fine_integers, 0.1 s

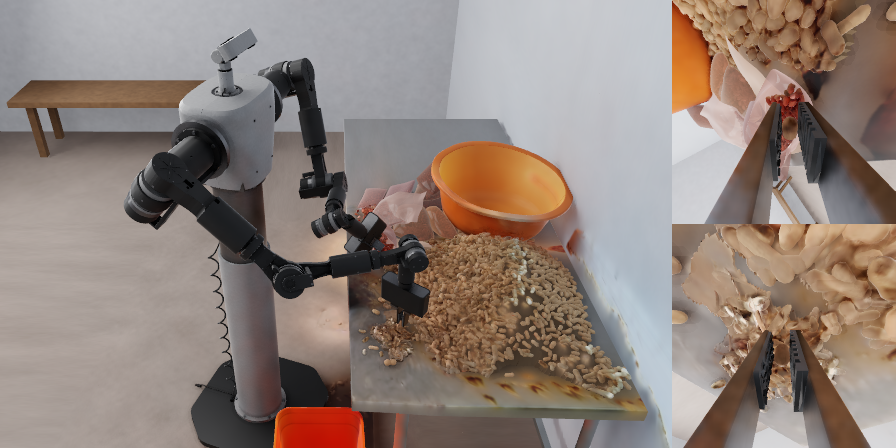R 596 -142 47, 0 1 -100, 94 -34 0, 13. L 438 133 92, 25 63 -74, -40 -63 -67, 13. Camera 865 -1475 1314, -28 78 -56, 94 34 0
59629,-14162,4665,-25636,-18050,-39,1251,43759,13348,9203,-23234,6221,-1065,1251

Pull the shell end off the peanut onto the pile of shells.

59628,-14152,3763,-25596,-18010,5,856,44137,14814,8058,-22582,6033,-1509,1006
